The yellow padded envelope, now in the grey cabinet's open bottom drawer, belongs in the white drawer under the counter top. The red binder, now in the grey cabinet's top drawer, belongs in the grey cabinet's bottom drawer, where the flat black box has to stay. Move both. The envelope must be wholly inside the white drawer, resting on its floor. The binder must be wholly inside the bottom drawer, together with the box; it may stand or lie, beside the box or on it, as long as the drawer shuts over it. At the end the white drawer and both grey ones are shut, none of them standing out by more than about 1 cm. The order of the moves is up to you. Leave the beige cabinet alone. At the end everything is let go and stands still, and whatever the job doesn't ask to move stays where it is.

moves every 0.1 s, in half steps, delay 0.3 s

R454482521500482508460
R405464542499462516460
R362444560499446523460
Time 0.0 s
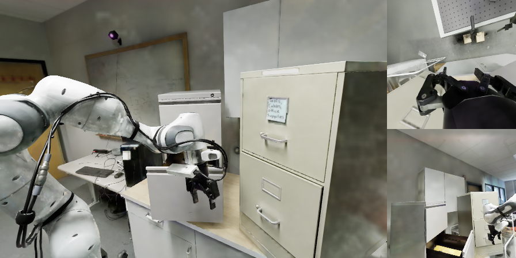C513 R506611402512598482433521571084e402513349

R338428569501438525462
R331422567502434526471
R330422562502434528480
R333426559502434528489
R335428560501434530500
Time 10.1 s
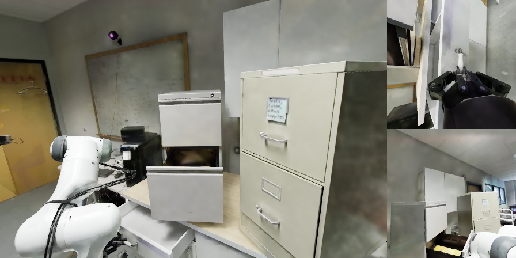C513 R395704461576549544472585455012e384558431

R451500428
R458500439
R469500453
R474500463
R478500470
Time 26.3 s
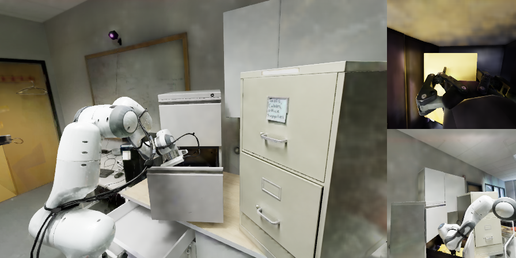C513 R485640487539588473409542507084e426525404

R526436477497502468500
R529438475496502467500
R534458473498502474500
R532480470497502482500
R532502466499502491500
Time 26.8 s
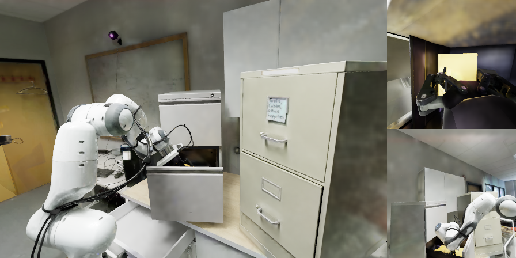C513 R488629487555579472419559506084e423523403

R528516465
R517516474
R508514481
R501510490502498501460
R498508493502498501460
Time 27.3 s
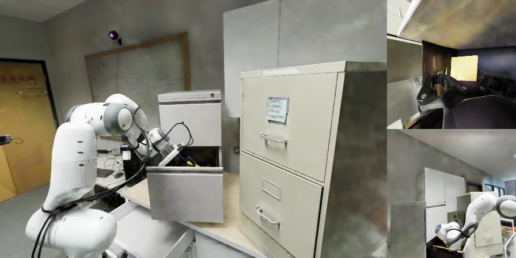C513 R494627483562572469426567506084e422522402

R498508493502498501460
R497506495502498501460
R500506494502498501460
R499502496502498501460
R499498496500498500460
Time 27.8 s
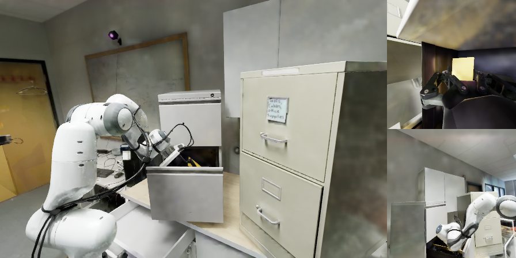C513 R495628483562572469426567506054e422522402

R497494497500500500464
R494494498500500500473
R494494498500500500482
R496494499500500500488
R498494499500500500488
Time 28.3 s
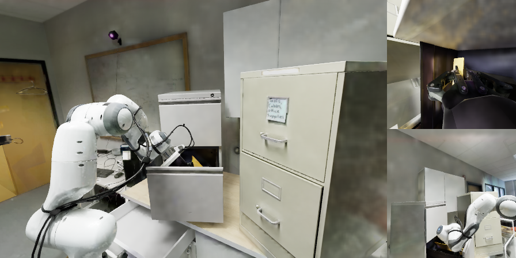C513 R495629482562572470426566506015e422522402

R500496500500500500488
hold
hold
hold
hold
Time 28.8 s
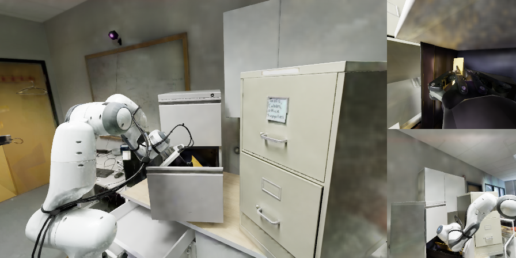C513 R494628482562572470426567506012e422522401

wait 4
R487474509495500496490
R474450515488502492490
R463424524483502488490
R458410533481500488490
R457404537478500489490
R460406536474498488490
R461404530469498486490
R461402530463496484490
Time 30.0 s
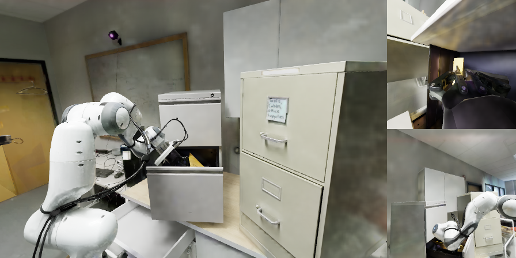C513 R488617484566566465430571502012e419522402

R461396526454492479490
R459388523446488477490
R457380518441486475490
R454376515437484474490
R450374505438484477490
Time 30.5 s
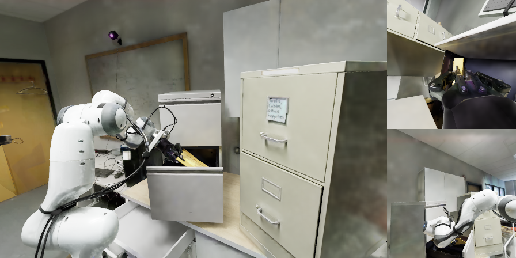C513 R480596486575549455439577483012e414523405

R447376494442486478490
R441382467459488485490
R438388443475488494490
R433392406494488505490
R430394376507486511490
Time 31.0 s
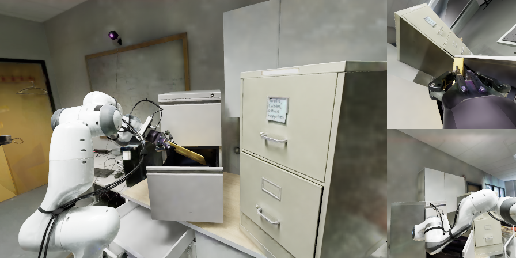C513 R471573485585520451455574451012e409523404

R428396354516486515490
R424404340521486519490
R423412338525486520490
R423416338526486518490
R444448382517490514490
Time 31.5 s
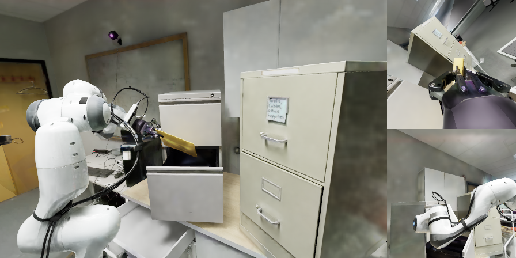C513 R459555471587523456456574450012e407516388

R468476427510494509490
R487502467
R496514492
R494516505
R495512509
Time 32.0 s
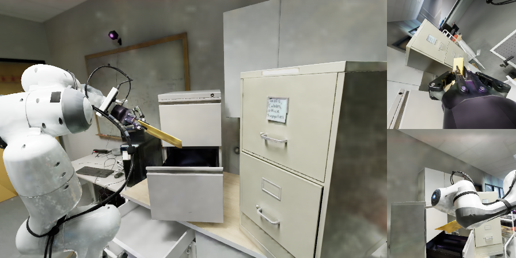C513 R448541448587536467452577458012e410511359

R495506509
R496502507
R496498507
R496496505
R498496506
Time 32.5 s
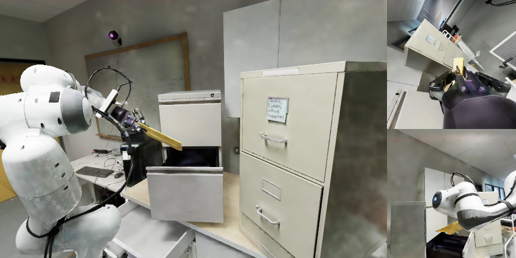C513 R448543447587536465451576456012e410511358

R499496504
hold
hold
hold
hold
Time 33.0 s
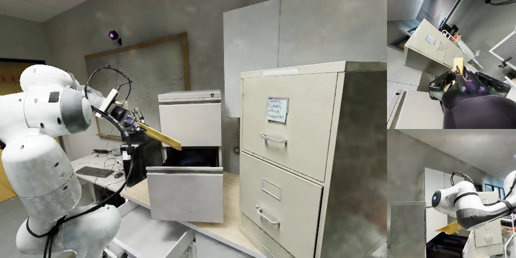C513 R448542448586537466451576457012e410511358

hold
R450514493510486503490
R400528484521472507490
R357542475530460511490
R338548460538454512490
R341558453539452516490
R352568452538454518490
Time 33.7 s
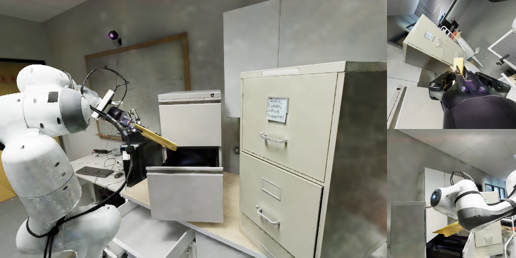C513 R437545449587542475451576457012e410512354

R366584460533456521490
R374596467531458522490
R391618479527460521490
R405634487523464522490
R432652498515468519490
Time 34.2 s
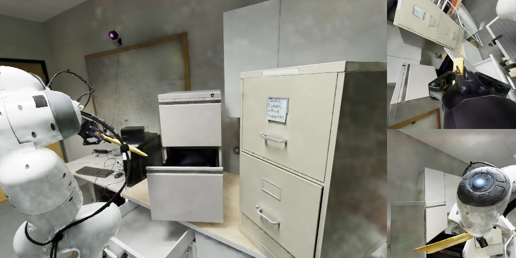C513 R407555445584554509454578458012e413514341

R453666504510474516490
R476674511507478513490
R485678514503482509490
R497680518500484506490
R506678523499486502490
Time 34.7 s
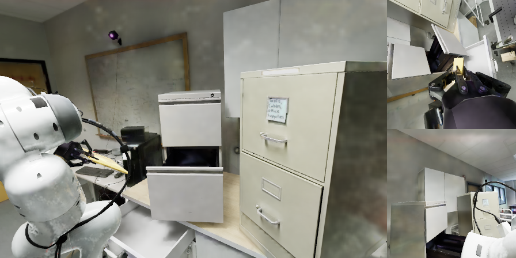C513 R387584447570563534454576454012e416515337

R522674530499488496490
R533672535499490491490
R543666538497492489490
R545662537497494489490
R546650535496496486490
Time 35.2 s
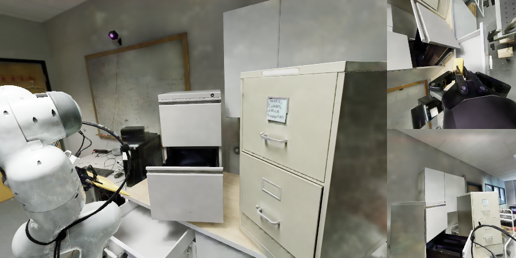C513 R386613450564566538456573448012e412513344

R546642533496498486490
R548632534497498484490
R547622538498498485490
R546614539500500485490
R550606541500500485490
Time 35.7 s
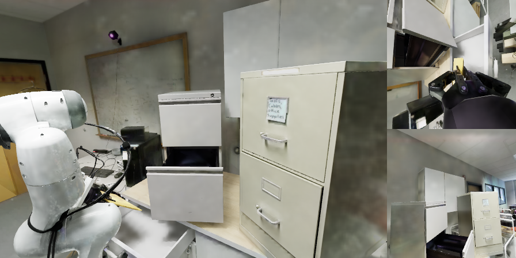C513 R396642457569562537463574444012e402513370

R554598542502500486490
R560590544505500485490
R562582542507500485490
R564578543509500486490
R564572543510500488490
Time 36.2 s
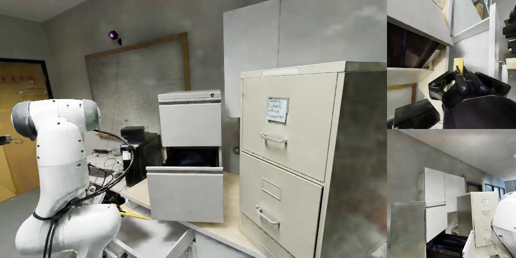C513 R404662464572559536467575442012e398520395

R564568545512500489490
R563564547511500493490
R562562549512500495490
R560560550512500502490
R556560549512498508490
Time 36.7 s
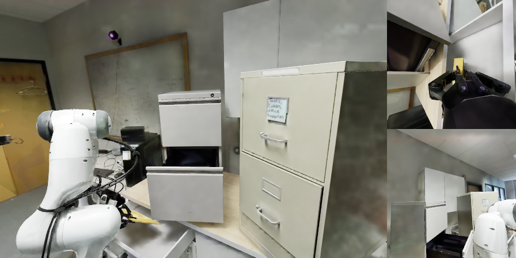C513 R414677471574556536469577444012e398530412

R550560549512498516490
R546560548511498520490
R541560544507498519514
R534562540503498516500
R525564535500496513507
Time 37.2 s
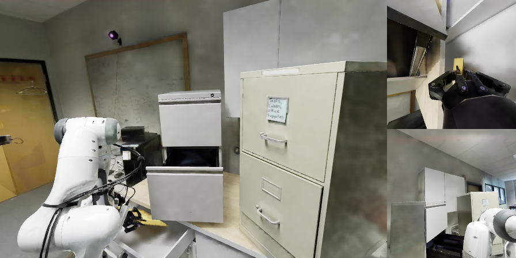C513 R423687479572558538465578449012e401537421

R519568533499496510500
R516566530500496508500
R513568527498496506505
R512572521496496507508
R512578516494494506506
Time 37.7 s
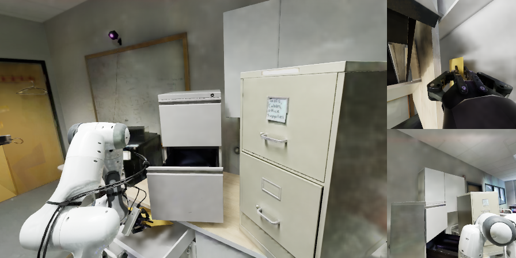C513 R429697488566564539457575450020e407545428

R516574517492494504505
R513568519493494502500
R509552511493494502500
R506536506496494501500
R504524499494492500500
